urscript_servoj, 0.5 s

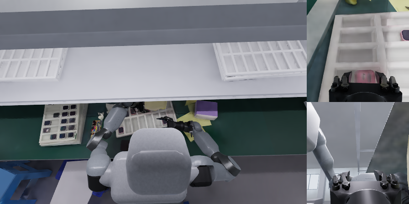R joints -64 48 0 84 68 33 -84, 299 -49 280, 0 89 45, 100 0 1, 63. L joints 31 -69 8 -72 19 27 65, 506 25 23, 10 -55 -83, -98 -18 -1, 59. Camera 6 -33 1343, 39 1 -92, -2 -100 -2
servoj([-1.1194, 0.8370, -0.0002, 1.4716, 1.1846, 0.5772, -1.4641]) # right
rq_move(74) # right
servoj([0.5330, -1.2038, 0.1419, -1.2619, 0.3311, 0.4651, 1.1389]) # left
rq_move(87) # left

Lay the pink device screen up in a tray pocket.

rq_move(73) # right
servoj([0.5418, -1.2015, 0.1406, -1.2606, 0.3312, 0.4579, 1.1310]) # left
rq_move(94) # left
